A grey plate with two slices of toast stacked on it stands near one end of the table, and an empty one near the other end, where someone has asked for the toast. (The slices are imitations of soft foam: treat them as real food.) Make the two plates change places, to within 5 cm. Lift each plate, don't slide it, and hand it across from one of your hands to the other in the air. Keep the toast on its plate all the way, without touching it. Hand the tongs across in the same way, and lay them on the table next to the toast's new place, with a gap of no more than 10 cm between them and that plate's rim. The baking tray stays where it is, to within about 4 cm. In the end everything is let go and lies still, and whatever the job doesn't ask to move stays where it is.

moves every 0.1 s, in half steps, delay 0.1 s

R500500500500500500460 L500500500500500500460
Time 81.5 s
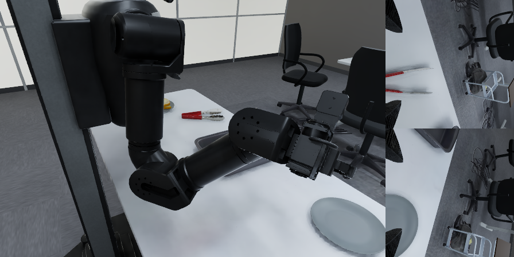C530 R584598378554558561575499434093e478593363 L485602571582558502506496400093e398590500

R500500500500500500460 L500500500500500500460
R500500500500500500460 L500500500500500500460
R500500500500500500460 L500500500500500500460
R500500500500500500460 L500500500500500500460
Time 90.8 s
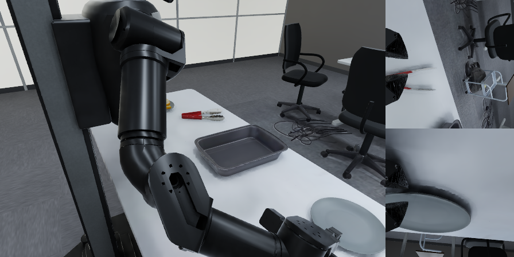C530 R597651359566554552543416533018e486570327 L472593570582558502505496400021e384583501

R504508502499500502484
R502502501500500500488
R501500498500500500495
hold
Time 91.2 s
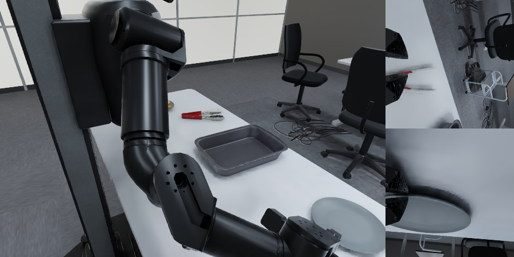C530 R598652360566554552542416533005e488571328 L472593570582558502505496400021e384583501

R499504497
R498504499
R498504499
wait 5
R498494499504500495497
R498486499507500490497
R500476500511500487497
R500472500513500486498
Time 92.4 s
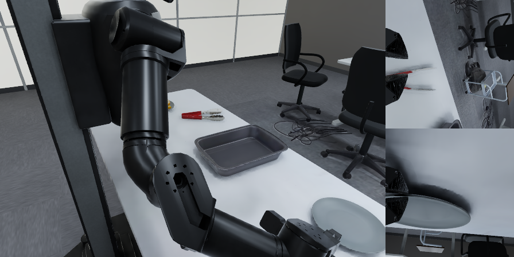C530 R598650359568549554539413531004e487570328 L472593570582558502505496400021e384583501

R500450500510500489498
R504424502506500492498
R467424504505494494498
R427444505502490496498
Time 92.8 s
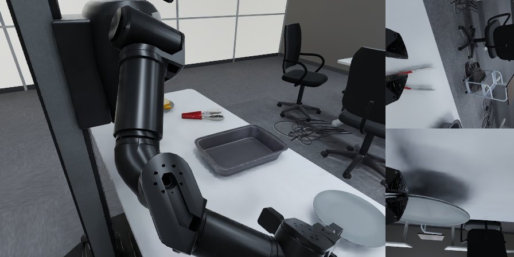C530 R596641359570543557534410527003e482569325 L472593570582558502505496400021e384583501

R395472505501486498498
R388480506504484497498
R387484503503484499499 Le490494502
R389484504503484499498 Le489492504
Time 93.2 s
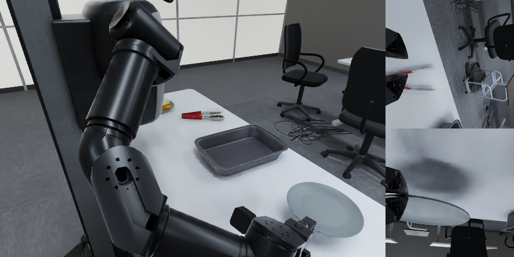C530 R572637360563543565530410531003e466561319 L472592570582557502505496400021e384583502

R391482505503484499498
R391484505503484499498
R392484508502484496499
R392484508503486499498
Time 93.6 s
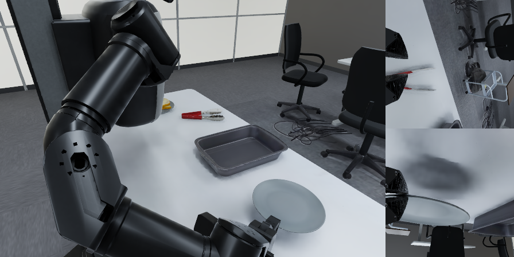C530 R549636361555543572526410535003e454554317 L471593570582558502505497400021e383583501

R389482509503486499498 L487510500508504502500
R392482508503484499498 L472518502516508503500
R403498509503486499498 L448540506526512506500
R414512507503488499498 L429552508535516506500
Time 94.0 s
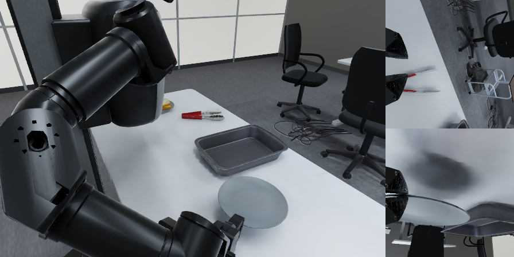C530 R529635362547543577522410537003e445548318 L468594571581558504500507400021e380581497

R449536509503492499498 L416562508539518507500e449470431
R485554508 L412564508542518509500e447460444
R505548507503500499498 L408568507541518511500
R509536509500500500498 L408568507542518509500
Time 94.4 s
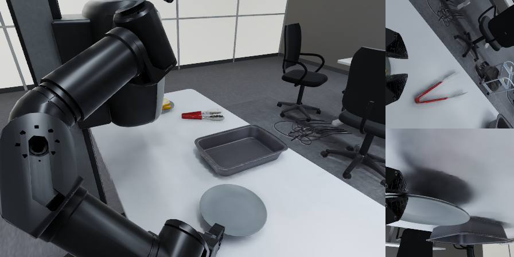C530 R518645362543544579521410539003e444550319 L453605573579560511484537409021e372577486

R511520505495500502498 L410564508543520507500
R509510504492502503498 L410564508542520509500e467466504
R508504506492500503498 L411564510542518509500e468468520
R501508503491500505498 L409566505542520509500
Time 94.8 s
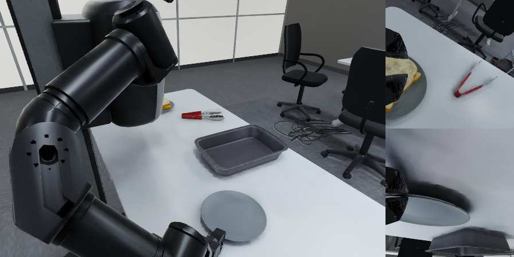C530 R520650363542549576524413543003e445552320 L436618574578560519468564430021e368573483

R502506501493500505498 L410562508543520507496
R500504500 L413556514543520507500
R499500497497500501516 L422548515540518504500
R497498496498500499516 L428536521539514501500e509502542
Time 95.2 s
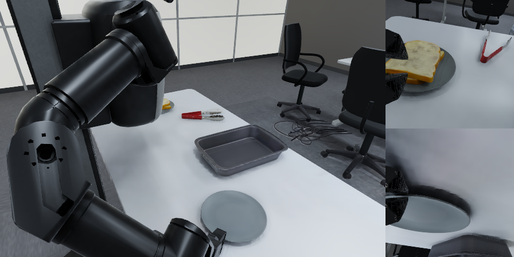C530 R519652363540554574526416547006e445552320 L418632574577559524452578461018e368572490

R500492500501500498513 L446522520532510498500e482478518
R501496498500500500506 L448524506528514502500e465462508
L461516499518510504500e472470502
L482508491507508503500e484484501
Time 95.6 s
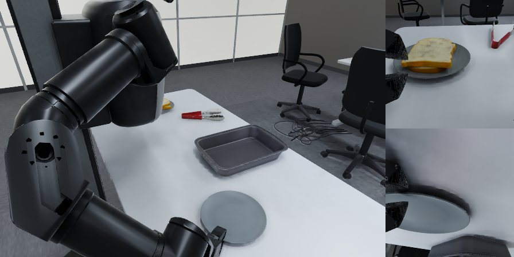C530 R519652363541554574526416547018e444552320 L409637578578554531450584479018e367571495

L498502495
hold
hold
hold
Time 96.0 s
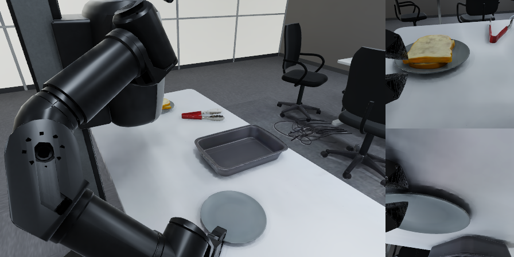C530 R519652362540554574526416548018e444551319 L407637577578555530449584481018e366570495

hold
R494492488 L516516503
R488486479 L529532509
R485476471 L542542514
R486470469 L545544517e508502526
R481450466 L542534514499500497500e502496523
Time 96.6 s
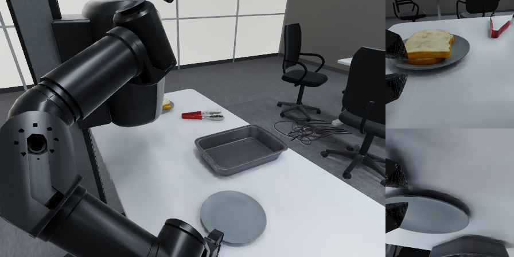C530 R516649357540555573527417548020e443547318 L413644580578554530449584481018e369572497

R476430466 L529532500
R460432514504496497500 L522524504
R446446561506492496500 L526516510
R440458593509488495500 L524514509
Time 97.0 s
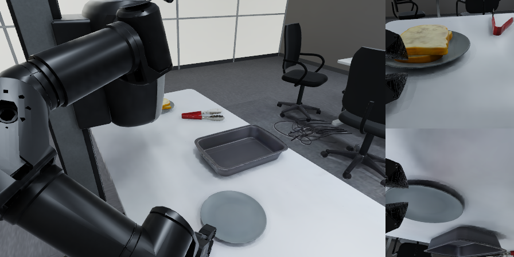C530 R509638356539554574525416548020e437538318 L419649581579554529449584481018e370573500

R442466601508488497500 L522514509
R442466607510490498500 L517514506500500500491
R442466605511490496500 L512514503500500500491
R442468607508488497500e472472517 L505508503500500500484e497496510
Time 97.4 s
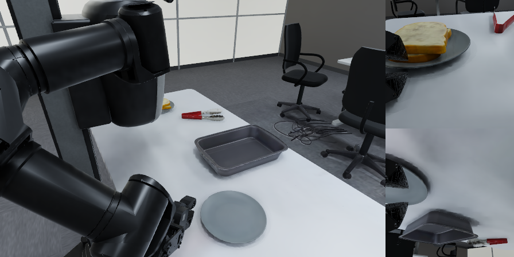C530 R497632375533551580520414547020e428533323 L423652582579554529449584481013e372574501

R443466608508488497500e479468512 L502502501500500500489e495494506
R439464608510488498500 L496502498499502502495
R440466606510490498500 L496504498
R446466603510492498500 L497506496
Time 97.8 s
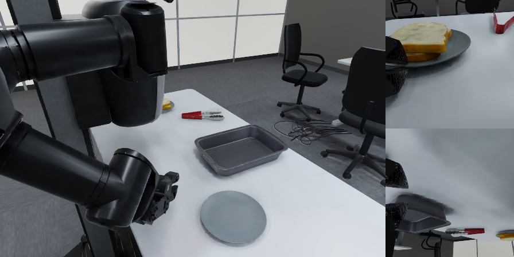C530 R484627396526547584514412545020e423528326 L424652583579554529450584481005e372574502

R449466597510492498500e499480497 L497506496
R464472576508494497500e514482485 L497506496
R466478557508494502500 L497504496
R486486529506498501500 L497504496
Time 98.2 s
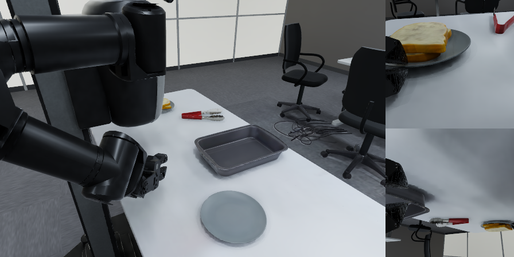C530 R475623412522544587511410543020e421525327 L424652583579554529450584481005e372573502

R498490513 L497504496
R504494506 L497504496
R506494505 L499504497
R506492505 L498502499
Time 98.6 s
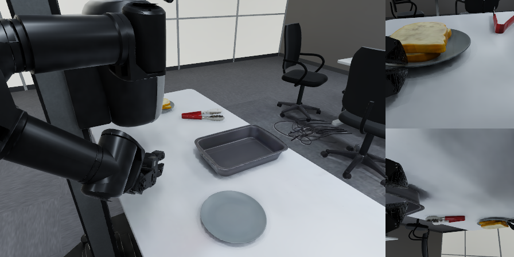C530 R473622414521543588511410542020e421525327 L423652583579554529449584481005e371573502

R505492504
R505494503
R504498502
hold
hold
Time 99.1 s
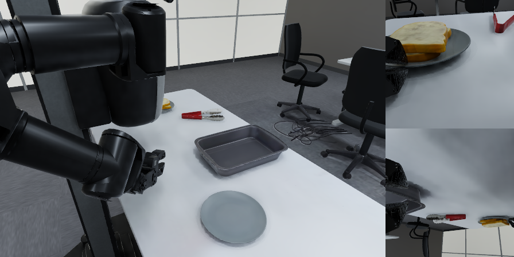C530 R473622414522542588511409541020e421525327 L423652583579554529449584481005e371573502

hold
L500492500502500492496
L500484500504500487496
L503474504506498483496
Re517494484 L505466507509498482496
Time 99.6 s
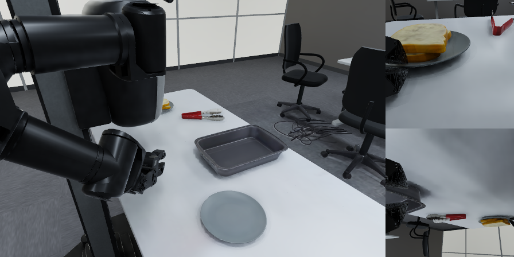C530 R474622414522542588511409541020e421525327 L423652582582550529453587482004e371573502

Re519492483 L507442508507500486497
R492502498 L509416509505500489497
L518418477507506490497
L525436439506512492497
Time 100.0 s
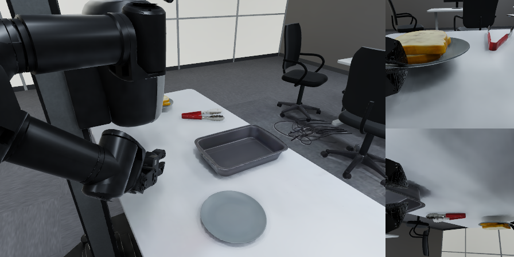C530 R474621415522542588510409540020e423525325 L423643580585545529458589484003e368571499

L532462411503518495497e468476442
L535470408503520495497e466468450
Re512496488 L538480398503522495497
Re512496488 L540478399503520493497
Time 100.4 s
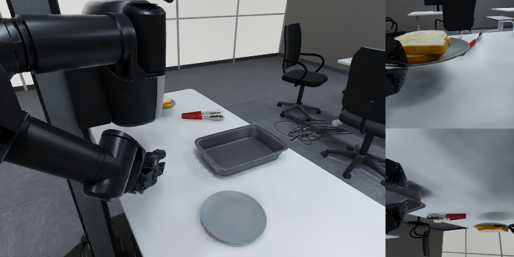C530 R474621414522542588510409540020e423524325 L427638561588545518456589490003e363567488

L542476403501520494497
L542476403501520494497e475462464
L543474401502520492497e473454469
L542480394501522494497
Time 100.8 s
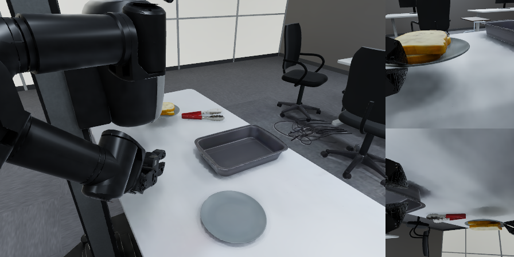C530 R474621415522542588510409540020e424524324 L434637540589544505456590497003e359562479

L545480397501522494497
L548474401502520492497e480460482
L549474399500520491497e476450491
L547478389496522494497
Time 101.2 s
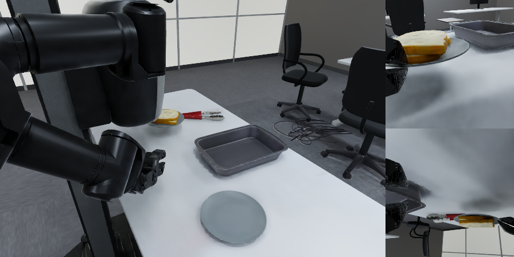C530 R474621415522542588510409540020e425524324 L440636518589544491456590504003e356555473

L549478395499520493497
L550476400501520494497e485464504
L551474398499520493497e481460522
L548478388496522494497
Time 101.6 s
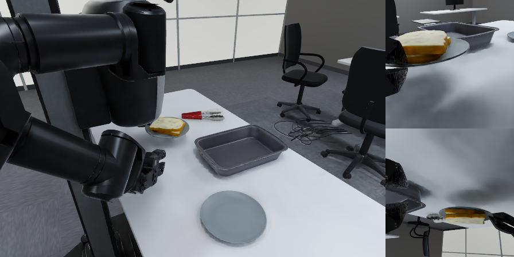C530 R474621415522542588510409540020e425524324 L448635497587545478457589511003e353548472

L550478391496520494497
L556474398497518492497e493490523
R507500499500494500500 L554474402497518492497e492492536
R512500497500488500500 L547476394496520494497
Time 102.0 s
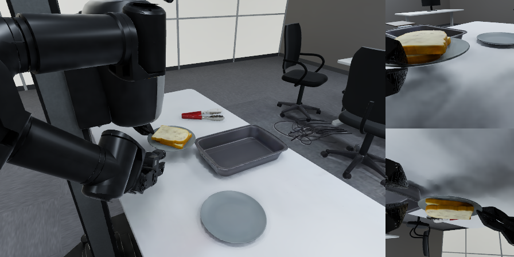C530 R474621415521542588511409540020e425524323 L456635475582545465459589517003e352545474

R520500496499486497500 L542478422497514492497
R519500498499488497500 L540476450497508492497e501512525
R513498500501494498500 L527482480499504493497e499504526
R506498501 L517480493496502494497
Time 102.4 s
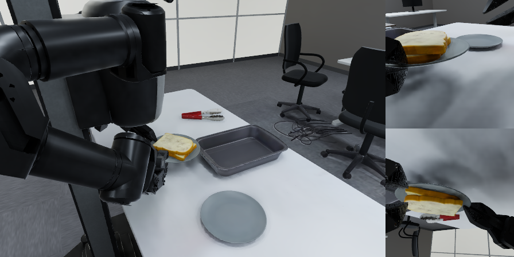C530 R477621414514542590507409542020e431526319 L460634460578544456461590521003e352546477

L515482505496498494497
L515484505498498495497
L514484507499498493497
L514484507499498493497
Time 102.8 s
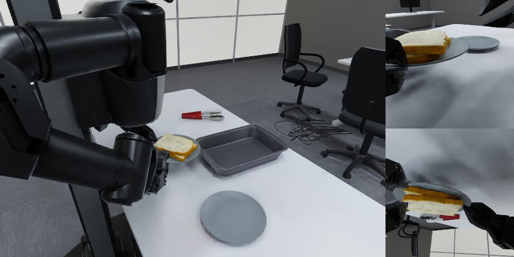C530 R477621414514542590507409541020e431527319 L461633459578544456461590520003e351546478

L511490505
L507494503
L504496502
hold
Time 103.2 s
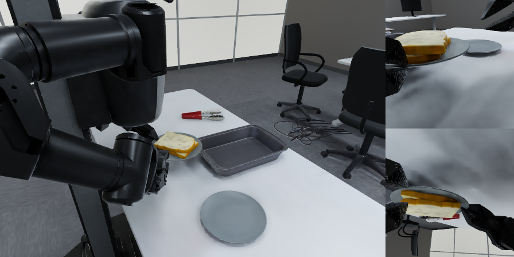C530 R477621414514542590507409541020e431527319 L462632460580542456463591520003e352547478

hold
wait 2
R505516513
R507530528
R508534539
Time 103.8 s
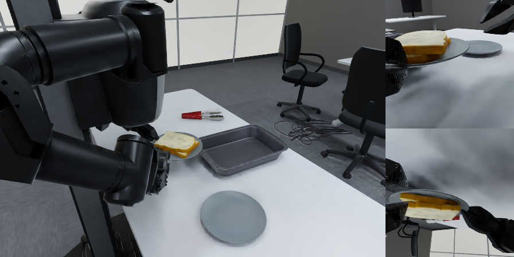C530 R477624415514542590507409542020e431530320 L462632460580541456464591520003e352547478

R509534542
R510526540
R508518535
R505514531
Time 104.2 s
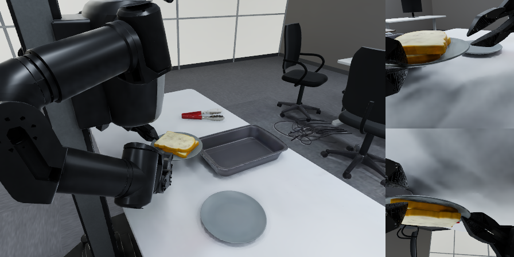C530 R479630423514542590507409541020e432540322 L462632460580542456464591520003e352547478

R503512530
R501508521500500500492
R501504512500500500492
R500502504500500500482
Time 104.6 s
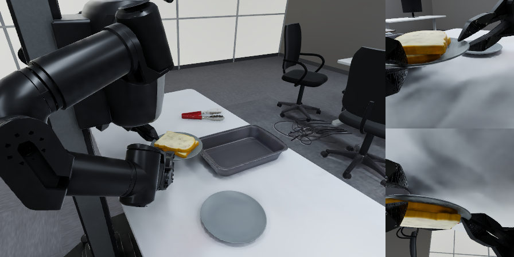C530 R480632428514542590506409541015e432545324 L462632460580542456464591520003e352547478

R499502502500500500486
R497502501500500500493
hold
hold
